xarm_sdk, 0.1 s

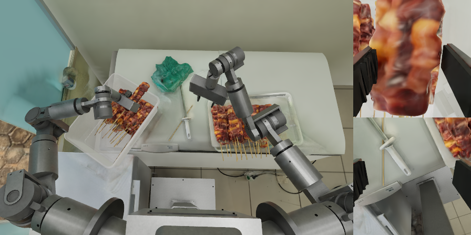R 491 -83 326, 0 0 -100, -43 -90 0, 65. L 509 293 238, 21 -16 -96, -51 -86 3, 47. Camera 72 42 1310, 32 1 -95, 2 -100 0
right.set_servo_cartesian([490.6, -83.2, 326.4, 179.9, 0.2, -25.8])
right.set_gripper_position(576)
left.set_servo_cartesian([508.6, 292.5, 237.8, 178.1, -15.2, -29.9])
left.set_gripper_position(415)

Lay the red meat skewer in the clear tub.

right.set_servo_cartesian([490.8, -83.3, 326.3, 179.9, 0.2, -25.8])
right.set_gripper_position(572)
left.set_servo_cartesian([499.4, 350.6, 235.9, 179.3, -15.3, -30.8])
left.set_gripper_position(352)
